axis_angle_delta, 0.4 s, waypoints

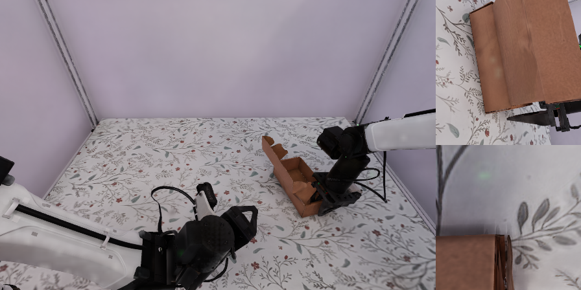R 292 -255 29, -9 25 -96, -96 -28 2, 34. L 195 -45 139, 75 -59 -30, -4 -49 87, 39. Camera -91 8 578, 77 2 -64, 2 -100 -2

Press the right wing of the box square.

right position: 0.2 1.1 1.8; rotation: 0.96 -0.28 -0.05 3.3; gripper: 3.4
left position: 0.0 0.0 0.0; rotation: 0.32 0.42 -0.85 0.1; gripper: 3.8
